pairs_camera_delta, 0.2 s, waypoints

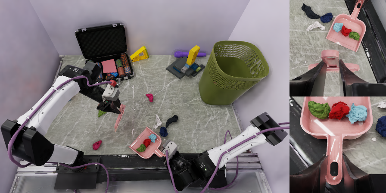R 85 285 766, -65 -22 72, 65 -64 40, 26. L -107 55 688, 82 48 30, -29 82 -50, 22. Camera 858, 2 -52 -86

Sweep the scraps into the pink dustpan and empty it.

R: position x=-6 y=-26 z=-25 rotation rx=+1.7 ry=-1.6 rz=+0.6 grip=-26 | L: position x=-21 y=-6 z=+8 rotation rx=+0.0 ry=-3.2 rz=-5.2 grip=-22
